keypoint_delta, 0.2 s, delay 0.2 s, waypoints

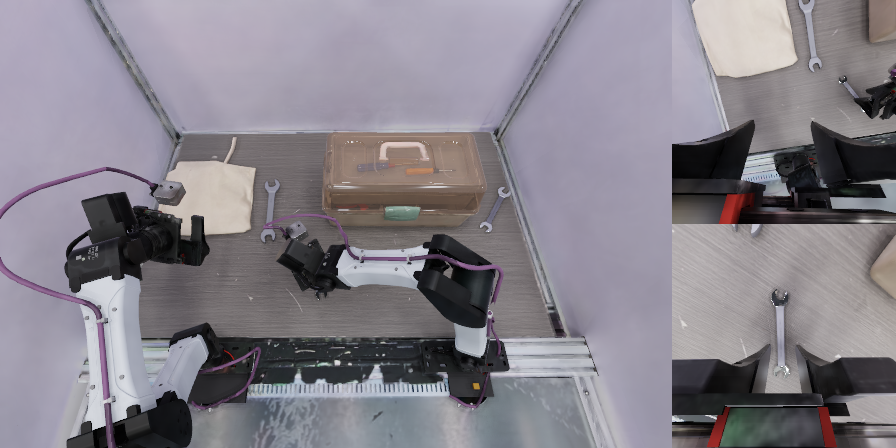R -79 828 322, -30 81 50, 84 -2 53, 42. L -342 646 318, 11 75 65, 98 0 -17, 90. Camera 864, -1 87 49, 100 1 0

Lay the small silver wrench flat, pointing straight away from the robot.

R492522514492495500500497504 L500501499496498503504498501
